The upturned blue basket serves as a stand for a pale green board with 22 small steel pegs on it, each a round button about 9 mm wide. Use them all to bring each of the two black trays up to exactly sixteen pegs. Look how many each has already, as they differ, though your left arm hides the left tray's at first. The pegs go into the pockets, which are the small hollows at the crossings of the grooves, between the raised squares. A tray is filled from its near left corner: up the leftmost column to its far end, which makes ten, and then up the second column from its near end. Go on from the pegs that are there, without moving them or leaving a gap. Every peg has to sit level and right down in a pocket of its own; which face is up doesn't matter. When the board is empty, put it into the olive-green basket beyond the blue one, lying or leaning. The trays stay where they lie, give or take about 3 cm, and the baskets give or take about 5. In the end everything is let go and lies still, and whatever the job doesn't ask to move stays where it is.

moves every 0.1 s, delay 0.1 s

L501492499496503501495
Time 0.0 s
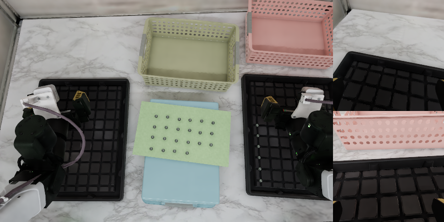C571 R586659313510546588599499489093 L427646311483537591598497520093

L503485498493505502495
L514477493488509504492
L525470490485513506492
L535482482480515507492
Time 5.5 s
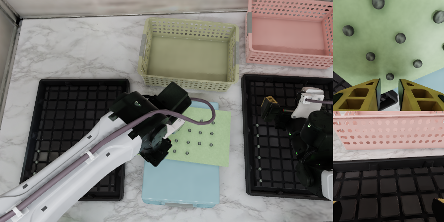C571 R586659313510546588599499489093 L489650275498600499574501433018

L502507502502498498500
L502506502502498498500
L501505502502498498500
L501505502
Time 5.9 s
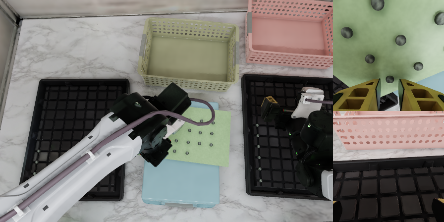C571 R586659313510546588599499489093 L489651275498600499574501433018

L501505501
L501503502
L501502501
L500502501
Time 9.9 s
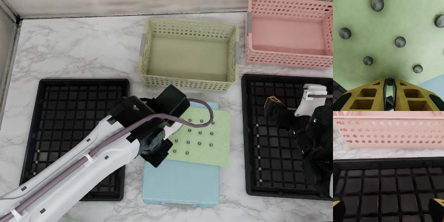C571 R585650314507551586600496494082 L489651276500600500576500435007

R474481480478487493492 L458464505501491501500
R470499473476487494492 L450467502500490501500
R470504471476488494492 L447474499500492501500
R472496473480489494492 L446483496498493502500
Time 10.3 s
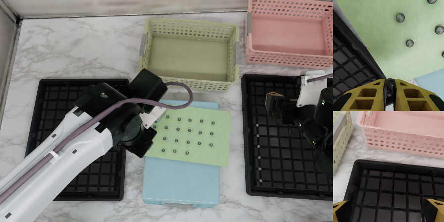C571 R577645309500566575599491508071 L477644280502600503584500446007

R472488476484489494492 L446488495497495503500
R472487477485490494492 L448490496497495503500
R473488477485490494492 L449491496498496502500
R475489478485491493492 L450491495498496502500
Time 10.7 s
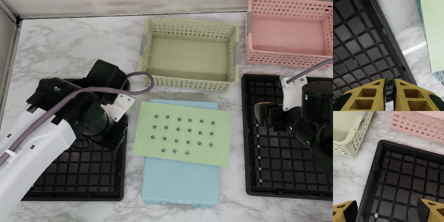C571 R566642304493577564597490523059 L461644282501600502590500457007

R476494478484492492492 L451492496499496502500
R477498477483493492492 L453494498499496501500
R478499476483493492492 L453496498499496501500
R479498477483494492492 L454498501500497501500
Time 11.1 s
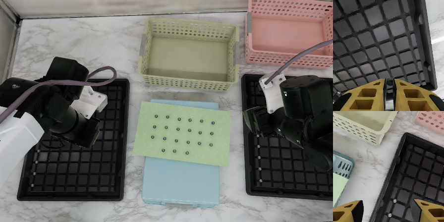C571 R556640298490585552593489536047 L446645282500600499595500468007

R478498477484494492492 L456499503501497501500
R478499477484494492492 L457501505502497501500
R479500476484494492492 L457504506502497501500
R479500476484494492492 L457508507502496501500
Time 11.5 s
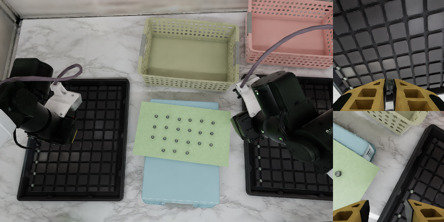C571 R546640293490592538588490546035 L431648283500600499597500477007

R478500476484494493492 L458512507501496501500
R477503475483493493492 L460518507500496501500
R478505475482493493492 L462523507499497501500
R479507475483494493492 L466522507500497501500
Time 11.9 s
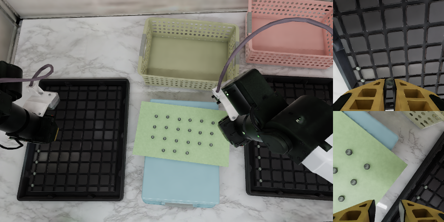C571 R537641289494596526583491555023 L418654284500600500599500488007

R486505478486496495494 L474515507
R491505480486496495500 L480513506501499501500
R494505482487496495500 L483513504500499501500
R494506484487495495500 L485514502499498501500
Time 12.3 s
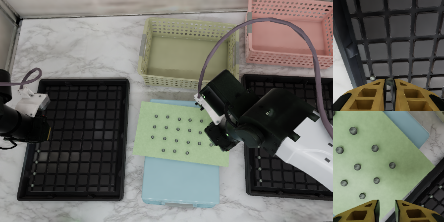C571 R532643286496599516580494560017 L412659286500600501600500493007

R494507483488495496500 L486513501499498500500
R496505484489495496500 L488510501499498501500
R497503486490495496500 L489507501
R498500488492495497500 L492504501
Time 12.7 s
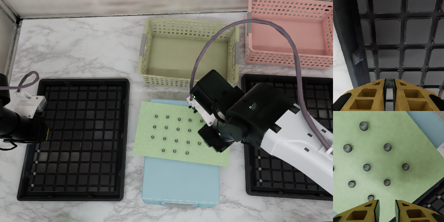C571 R530646284497600509578496563017 L409663286500600501600500497007

R499501488492495497500 L493505500499500500500
R500502488492495497500 L493506498499499500500
R500503488492495496500 L493508497
R500504488492495496500 L494507498498498500500
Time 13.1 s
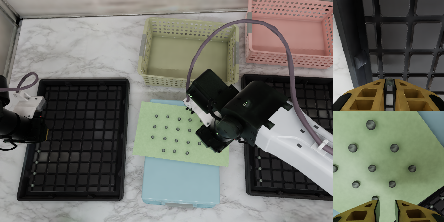C571 R529647283498600506576498564017 L407665286500600502600500498007

R501501489493496496500 L495504499
R501499490494496497500 L496501500
R502497490494497497500 L496500499
R502497490495497497500 L497500498
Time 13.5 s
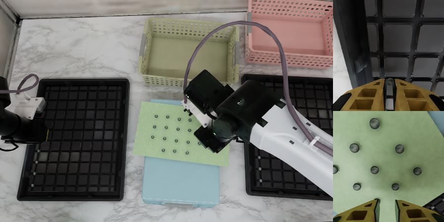C571 R528648283498600504575498566017 L407667287500600502600500499007

R502498490495498497500 L497500498
R502499490495498497500 L497499498
R503499491495498498500 L498498499
R503499493496498498500 L498497499
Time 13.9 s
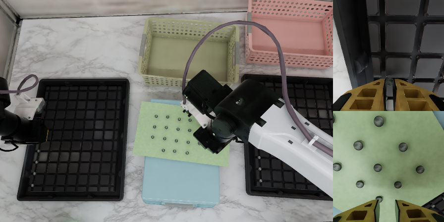C571 R528648281500600502574499567017 L407667286500600501600500500007

R503499496497499499500 L499497500
R502500498 L499497500
L499497500
L500498498
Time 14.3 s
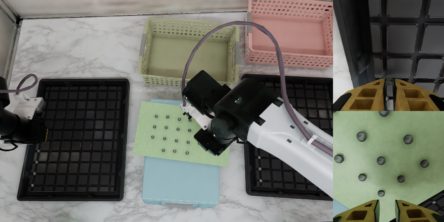C571 R529647280501600499574500568017 L406667287500600501600500500007

L500499498
hold
hold
hold
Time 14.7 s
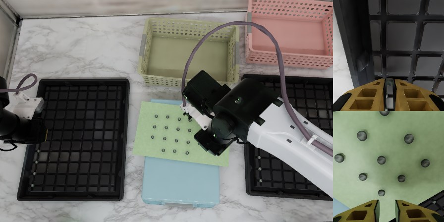C571 R529647280501600499574500568017 L407667286500600500600500500007

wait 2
R499503499 L499501500
R498505498 L498502499
R497508497 L498504498
R497510496 L497505498
R497511496 L497506498
R496510497 L498507497
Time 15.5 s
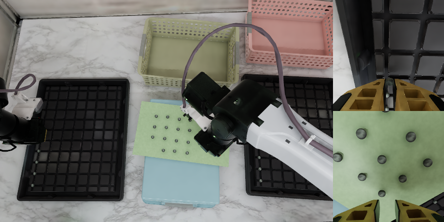C571 R529649279501600498573500568017 L406667286500600500600500501007

R496509499 L498508497
R496509500 L498508497
R496508500 L499508497
R496508500 L499508497
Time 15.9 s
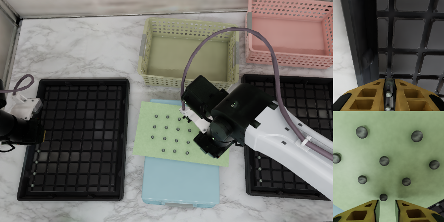C571 R529650279501600498573500568017 L405667285500600500600500501007

R496507499 L500508497
R497506499 L500508498
R497506499 L501508498
R497505499 L500506499
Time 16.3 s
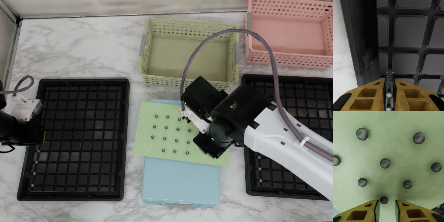C571 R528651279501600499573500569017 L405668284501600499600499501007

R498505499 L499504501
R498504499 L499502502
R498502500 L499501502
hold
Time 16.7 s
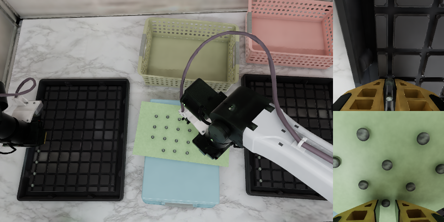C571 R528652278501600499573500568017 L405669285500600500600500500007

hold
hold
hold
R500501500500500500495 L501500499
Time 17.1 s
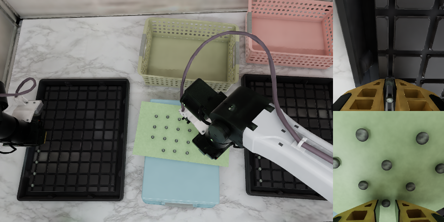C571 R528652278501600499574500567017 L405669285500600500600500500007

R500501500500500500495
R500501499500500499493
R501501499500500499494
R501501499500499499495
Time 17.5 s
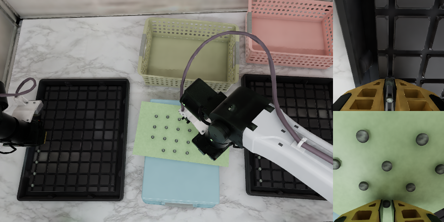C571 R528652278501600499574500567007 L405669285500600500600500500007

R501500500500500499495
R501500500500500499495
R501501500500500499495
R501500500500500500506
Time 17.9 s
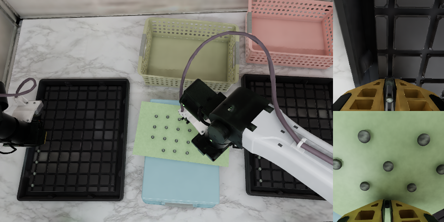C571 R528652278501600499574500567007 L405669285500600500600500500007

hold
hold
hold
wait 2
L500499499500500500514
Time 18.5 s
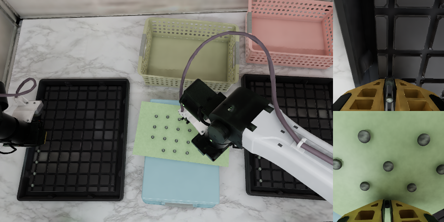C571 R528652278501600499574500567007 L405669285500600500600500500007

L500499499500500500511
L500499499500500500506
hold
hold
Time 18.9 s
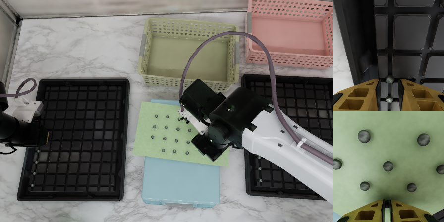C571 R528652278501600499574500567007 L405669284500600500600500500018

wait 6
R501496500 L503487500500503500500
R501492500 L506475499500506500500
R502484502500502500500 L515464498501508500500
R505477503500504500500 L523455501502511501500
R506471505501506500500 L529453502502512501500
R513469510501509500500 L535459499501512500500
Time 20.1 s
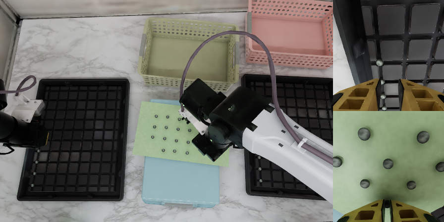C571 R528650278501600499574500567007 L411660284500600501600500491018

R520470514501511500500 L537465495500511500500
R528471517501513500500 L539468492499510500500
R530474518501513500500 L541470494500508500500
R529475518501512501500 L541472495501507500500
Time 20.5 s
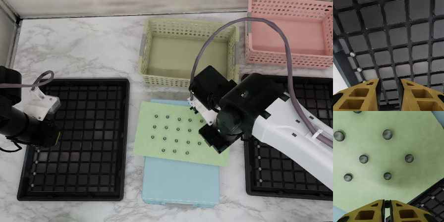C571 R534647283502600498581500558007 L423652282500600500597500477018

R529476518502512501500 L542474495501506500500
R529478519502512501500 L542475495501506500500
R529479519503512501500 L543476496501506500500
R528480519503511501500 L543477496501506500500
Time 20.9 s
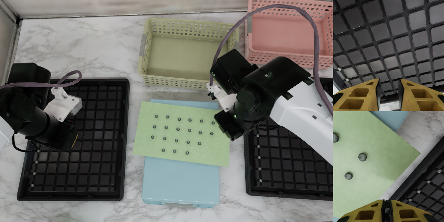C571 R543646289502600497588500548007 L437647281500600499594499466018

R528483519503511501500 L543479496501505500500
R528485519503511501500 L543481495502505500500
R528487520502511501500 L544483495502505500500
R527491521502511501500 L544486496501505500500
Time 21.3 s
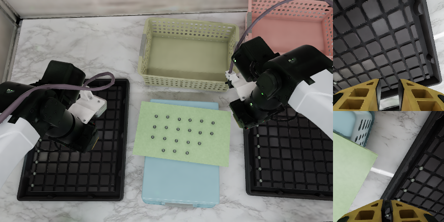C571 R552645294501600497593500537007 L452643279500600500590500456018

R526494522502511501500 L544487497501505500500
R525500521502511500500 L544491498500505500500
R521506521502511500500 L545496497499505501500
R517511522503512501500 L546499497498505501500
